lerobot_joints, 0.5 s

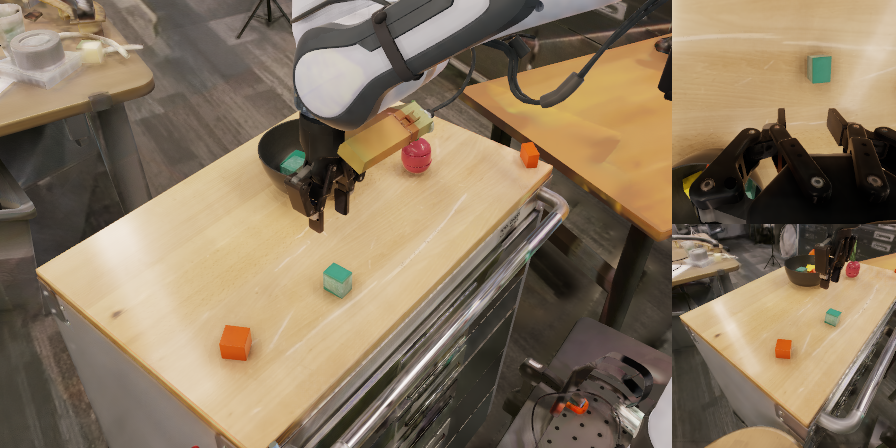R joints 4 -2 -3 -133 3 130 1, 502 18 94, -1 3 -100, 3 100 3, 48. Camera 56 544 686, 48 -58 -66, -77 -64 0
{"j1.pos": 4.1, "j2.pos": -2.1, "j3.pos": -2.9, "j4.pos": -132.7, "j5.pos": 2.6, "j6.pos": 130.4, "j7.pos": 1.1, "grip.pos": 55}

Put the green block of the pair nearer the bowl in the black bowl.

{"j1.pos": 5.6, "j2.pos": -6.4, "j3.pos": -1.0, "j4.pos": -139.7, "j5.pos": 0.7, "j6.pos": 133.6, "j7.pos": 1.7, "grip.pos": 55}
